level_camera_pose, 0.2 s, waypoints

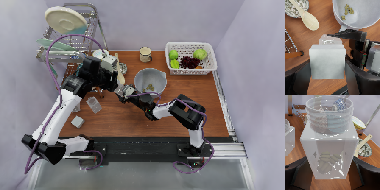R -124 795 472, -83 -8 55, 54 -31 78, 56. L -151 674 443, 40 67 63, 86 -5 -50, 57. Camera 965, 1 88 48, 100 -1 0
R469699368417492555554469578056 L462668361540567563586495450057

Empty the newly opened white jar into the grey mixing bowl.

R470700363415500553553488584015 L458667358530566569594491468016
